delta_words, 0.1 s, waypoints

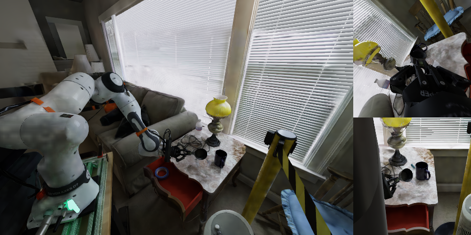R 86 622 676, 98 18 8, -9 78 -61, 21. Camera 744, 0 45 89, 100 0 0

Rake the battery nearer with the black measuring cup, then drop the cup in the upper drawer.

R up 8 away 10 tipaway 9 cw 2 tipleft 3 close 21
